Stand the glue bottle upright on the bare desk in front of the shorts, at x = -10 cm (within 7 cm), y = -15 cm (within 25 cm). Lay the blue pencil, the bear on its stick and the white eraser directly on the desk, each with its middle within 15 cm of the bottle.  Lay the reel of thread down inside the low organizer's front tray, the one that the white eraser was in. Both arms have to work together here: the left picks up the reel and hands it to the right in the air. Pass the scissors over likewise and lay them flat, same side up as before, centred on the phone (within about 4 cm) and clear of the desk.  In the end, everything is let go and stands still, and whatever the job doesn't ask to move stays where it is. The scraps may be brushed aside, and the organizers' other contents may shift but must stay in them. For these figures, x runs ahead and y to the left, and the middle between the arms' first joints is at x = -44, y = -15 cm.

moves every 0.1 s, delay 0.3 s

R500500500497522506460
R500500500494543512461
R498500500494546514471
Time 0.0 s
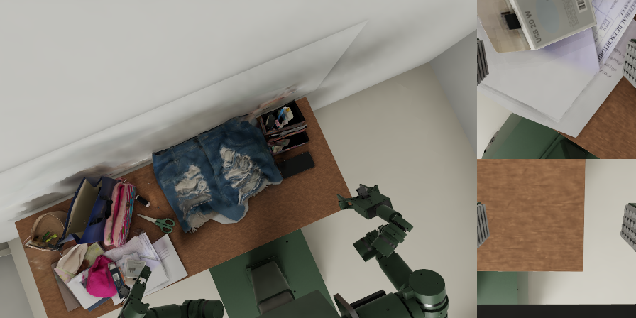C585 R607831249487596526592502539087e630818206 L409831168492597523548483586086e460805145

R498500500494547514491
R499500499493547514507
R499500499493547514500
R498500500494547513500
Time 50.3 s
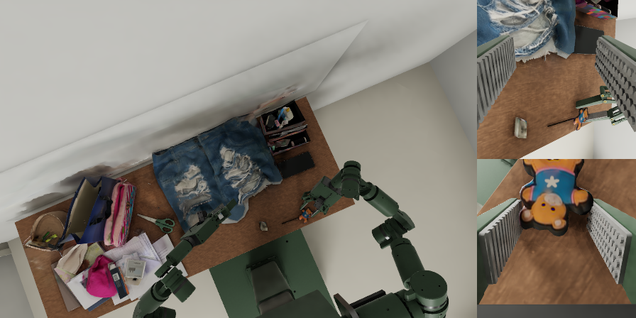C585 R572859227474585454417504555047e647808219 L492813237553568551566430527055e418803144

R500500500500500500506
hold
hold
hold
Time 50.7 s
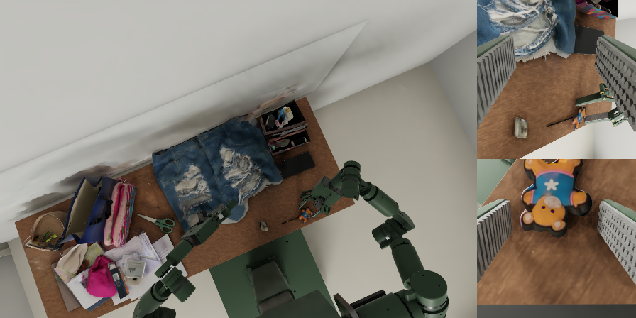C585 R572859227474585454417504555062e647808219 L492813237553568551566430527055e418803144

R500494500
R500489500
R500488501
R500488501
R499489502503499500463
R499490503506498500463
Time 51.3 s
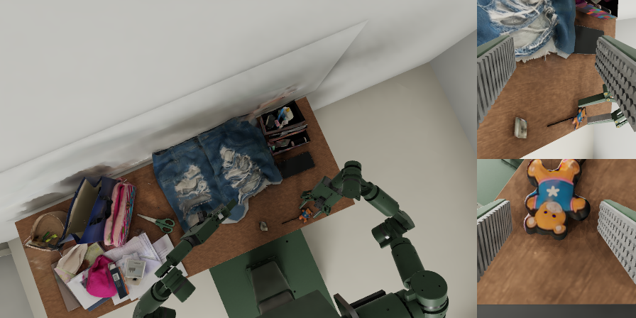C585 R572856227474585454417504555062e647808220 L492813237553568551566430527055e418803144

R499491506510497499473
R498491508513496499493
R498491508514495499506
R498492509515495498500
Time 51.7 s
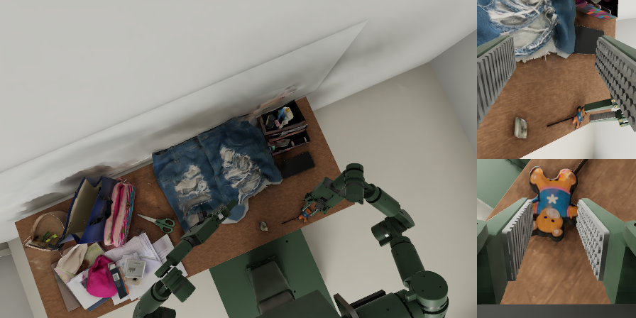C585 R572851229476589462415500553018e646807222 L492813237553568551566430527055e418803144

R498496505508497499500
hold
hold
hold
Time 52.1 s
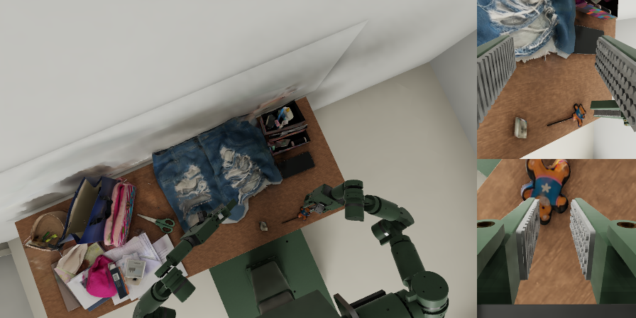C585 R571848232479595477412492547023e645806223 L492813237553568551566430527055e418803144

R498500503501500501500e500500500
R493500510503500502500e497501500
R488501519506499503500e493502500
R482500529509499504500e490502500
R478499537512499505500e486502500
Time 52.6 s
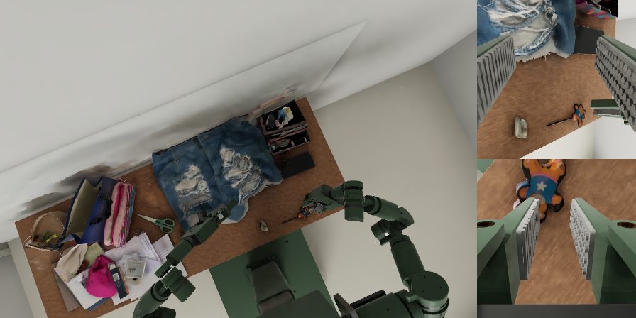C585 R569848234478595479412490547023e644806223 L492813237553568551566430527055e418803144

R476498544514497505500e484503499
R476496549516497505500e482503499
R476492554518497504500e481503498
R478490557519496502500e478502498
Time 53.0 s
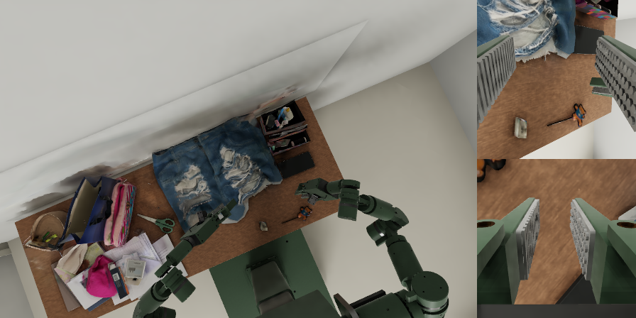C585 R560848251471596496412475540023e638807223 L492813237553568551566430527055e418803144

R480486558521496501500e478502497
R483483557522495499500e478502497
R487480555522495497500e478501497
R490476552521495496500e478500496
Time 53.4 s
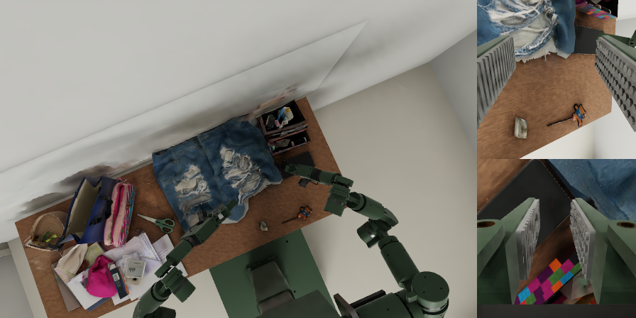C585 R551843276467591524411461525023e630808222 L492813237553568551566430527055e418803144

R492475547520495494500e478500496
R494474542520495492500e480499496
R496474536518495492500e482499496
R497475530516496492500e484499496
